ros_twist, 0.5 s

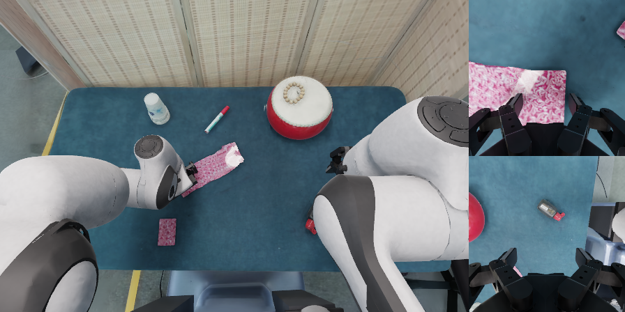R 338 -255 328, 4 1 -100, -100 1 -4, 85. L 471 153 15, 2 -4 -100, -55 84 -5, 66. Camera 199 -34 879, 39 0 -92, -4 -100 -2

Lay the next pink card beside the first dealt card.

right_twist: {linear: {x: 0.000, y: 0.000, z: 0.000}, angular: {x: 0.00, y: 0.00, z: 0.00}}
right_gripper: {position: 0.085}
left_twist: {linear: {x: 0.004, y: -0.002, z: 0.006}, angular: {x: 0.00, y: -0.01, z: 0.00}}
left_gripper: {position: 0.040}
